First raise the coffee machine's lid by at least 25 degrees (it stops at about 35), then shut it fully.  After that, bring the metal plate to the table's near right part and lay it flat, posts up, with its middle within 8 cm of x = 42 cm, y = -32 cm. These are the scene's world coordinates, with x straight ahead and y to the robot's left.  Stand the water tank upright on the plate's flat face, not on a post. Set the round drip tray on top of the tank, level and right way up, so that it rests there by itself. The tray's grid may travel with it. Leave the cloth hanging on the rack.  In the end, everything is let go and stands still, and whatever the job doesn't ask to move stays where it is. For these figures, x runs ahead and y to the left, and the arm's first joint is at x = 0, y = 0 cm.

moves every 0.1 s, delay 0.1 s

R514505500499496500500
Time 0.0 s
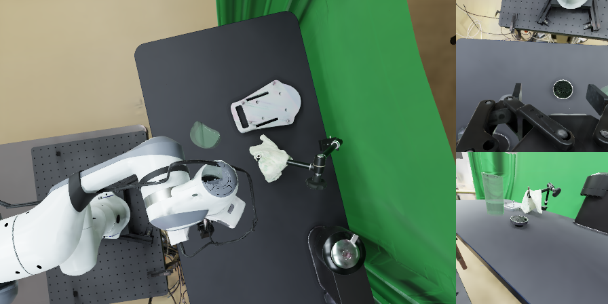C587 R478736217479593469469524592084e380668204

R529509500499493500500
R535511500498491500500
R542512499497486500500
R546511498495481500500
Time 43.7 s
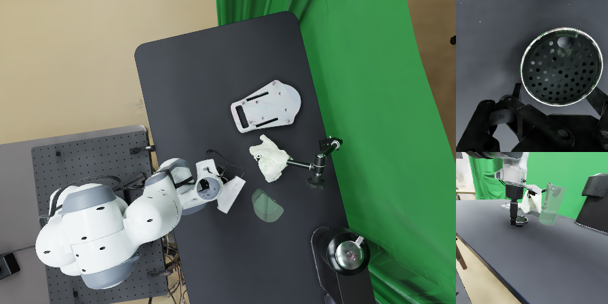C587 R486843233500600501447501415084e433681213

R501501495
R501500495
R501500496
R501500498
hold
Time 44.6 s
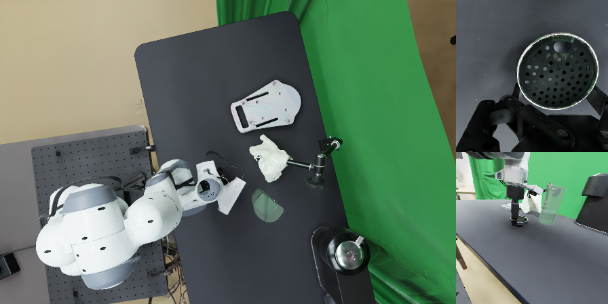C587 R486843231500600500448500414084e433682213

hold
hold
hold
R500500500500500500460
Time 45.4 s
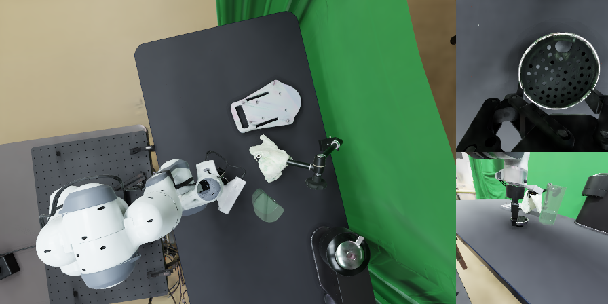C587 R486843232500600500448500414077e433681213

R497483506500500501460
R493473515
R489464523
R483457535
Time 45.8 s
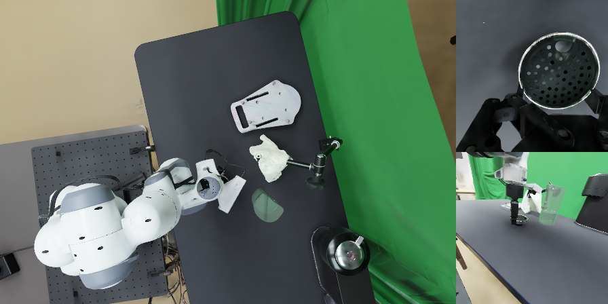C587 R486841235500600501450501414077e430680213

R477454544
R473458546
R471463544
R472469539
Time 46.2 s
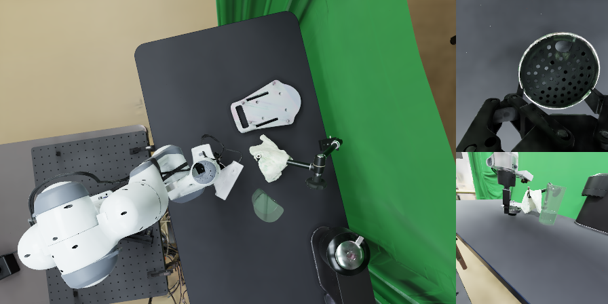C587 R482831249500600501451501413077e421676215

R473474536499503501490
R474478536499503501490
R475480536499503501490
R476482539499503501490
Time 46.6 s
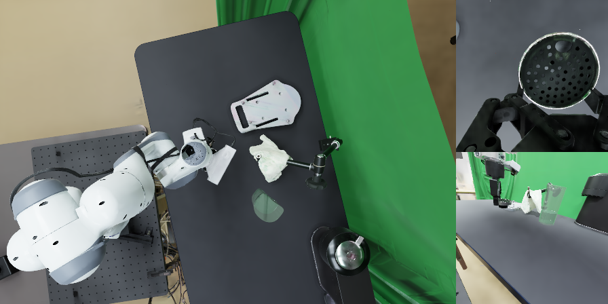C587 R476826261501600501451501413076e415673217

R477482541499503501490
R479483541499503502490
R480486542499503502490
R480488542499503502490
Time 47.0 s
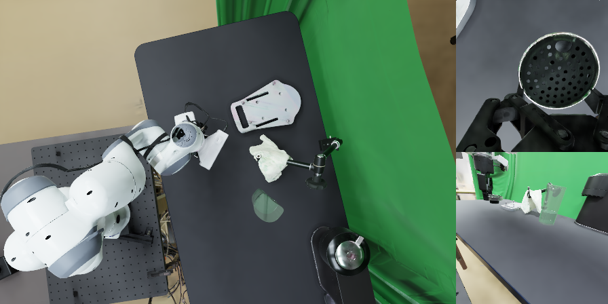C587 R470823274501600501450501413076e412673220

R480491542499503501490
R480495543
R480500544
R482503543498501502490
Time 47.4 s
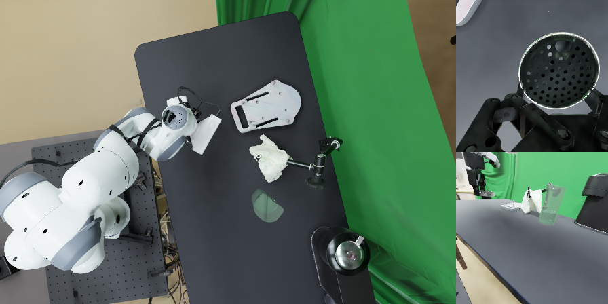C587 R464821287501600502449502414076e412674223

R483507543498501502490
R483511543498502502490
R484513542498502502490
R484518541498502502490
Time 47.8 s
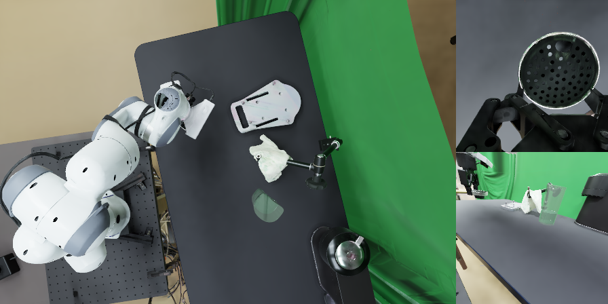C587 R458823299501600502449502414076e415677228

R485522541498502502490
R489520533
R492524527
R496526520
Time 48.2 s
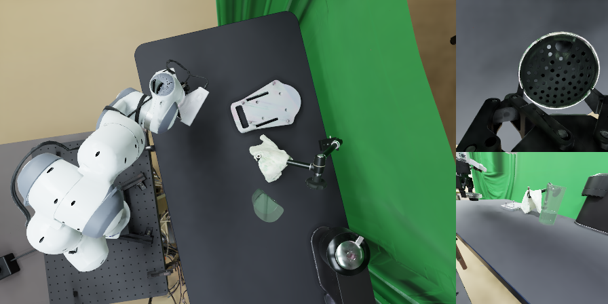C587 R453829310500600501449501414076e420681235

R499522515
R501521511
R502518509
R503513506
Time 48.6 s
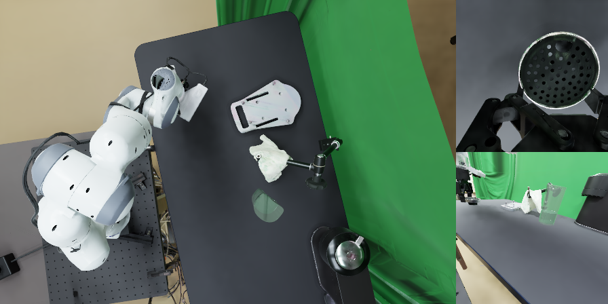C587 R452836312499600500449499414076e424686240

R503511505
R503509505
R502509505
R502509505
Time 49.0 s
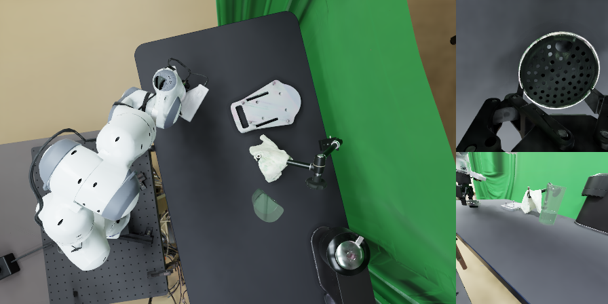C587 R453840312499600500449499414076e426688242

R501509505
R501509504
R502507504
R502504504
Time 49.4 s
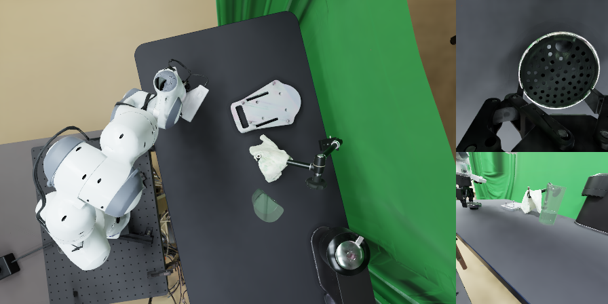C587 R452843312499600500449499414076e427690243

R502501505
R502499504
R501499504
R501499503
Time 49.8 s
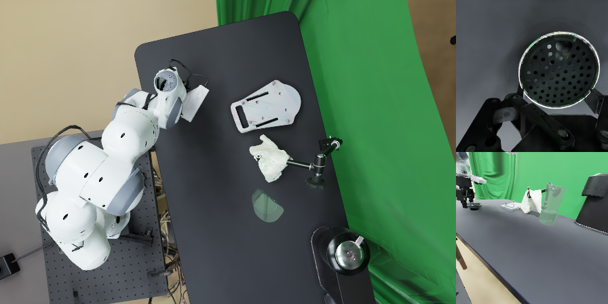C587 R453844313499600500449500414076e427690244

R501499502
hold
hold
hold
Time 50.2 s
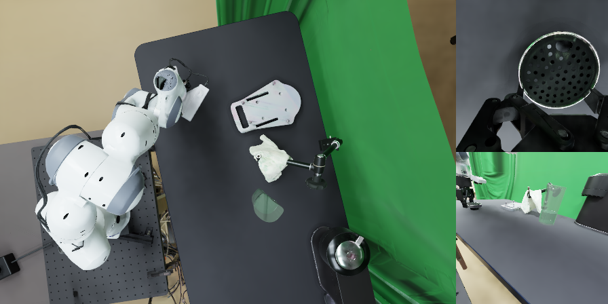C587 R453843314499600500448500415076e427691244

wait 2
R499500499500499500514
R499500499500499500508
R494497502500500500508
R489495505
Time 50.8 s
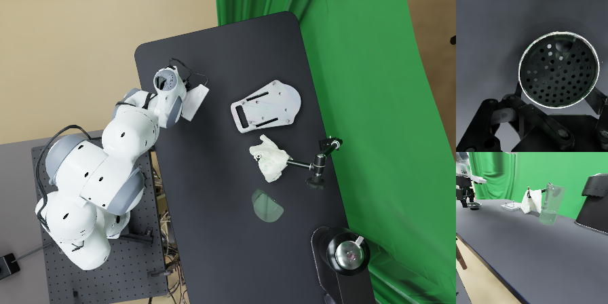C587 R453843314500600500448500414084e427691244

R484486508
R481477510
R484464510500502500500
R487454507499505500500
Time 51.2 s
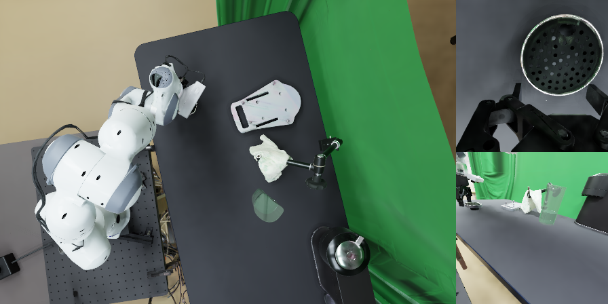C587 R449841318500600502448501414084e425689244

R497450503498513501500
R504450499498520501500
R511457496499524501500
R513464494499527502500
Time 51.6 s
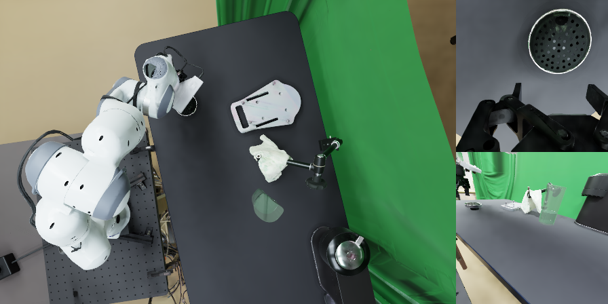C587 R450828321502600501436502423084e420684240

R515470493499528502500
R518474492499528503500
R520477493499528503500
R521478493499528503500
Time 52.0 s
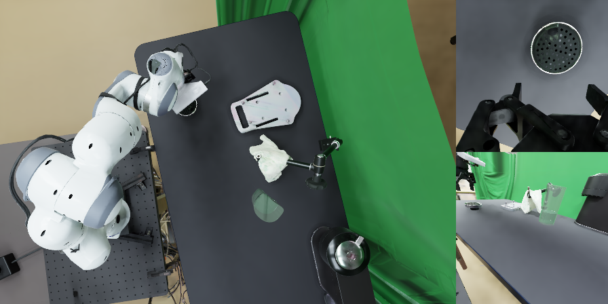C587 R457820320502600501417502444084e418681237

R522479493499528502500
R521480493499528502500
R522481493500528503500
R522483493500528503500
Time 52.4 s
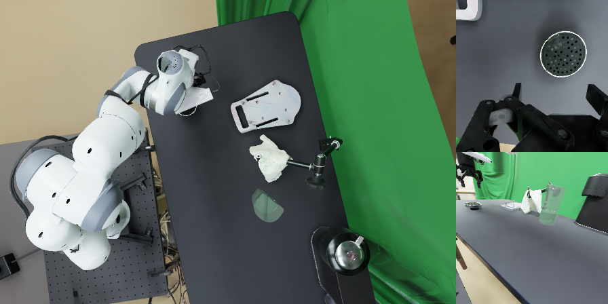C587 R465816320502600501405503469084e418681236

R523484493500528503500
R523485493500528503500
R523487493500528503500
R523489494500528504500
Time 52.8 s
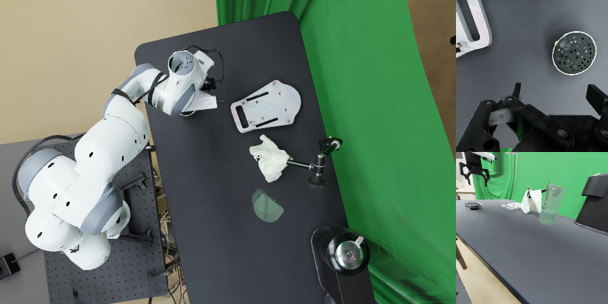C587 R474812318503600501400503497084e419681235

R523491494500528504500
R524494495500528504500
R525497496500528504500
R526499497500528504500
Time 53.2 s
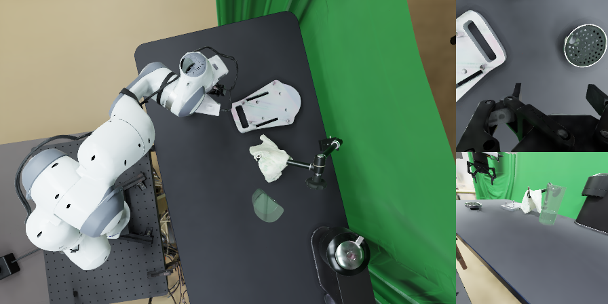C587 R483809316504600501403503525084e420682235

R526501498500528504500
R526502498500528504500
R526504498500528504500
R525505498501528504500
